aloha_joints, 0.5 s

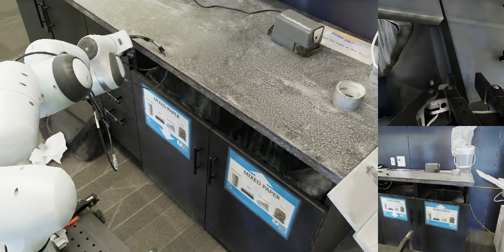R joints 53 83 -24 -55 3 190 39, 703 603 -72, 70 45 -55, -42 89 20, 32. Camera -28 -452 752, 51 50 -70, 70 -72 0
[0.922, 1.448, -0.420, -0.955, 0.052, 3.322, 0.680, 0.36]

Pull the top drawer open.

[0.869, 1.597, -0.449, -0.675, 0.065, 3.218, 0.719, 0.36]
